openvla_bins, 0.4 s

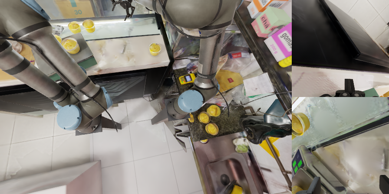R -187 -564 742, -58 44 69, 81 44 40, 87. L -591 -117 758, -77 6 64, -50 56 -66, 0. Camera 746, 7 -31 -95

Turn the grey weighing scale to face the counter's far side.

128 128 128 128 128 128 255 114 126 127 128 132 139 0
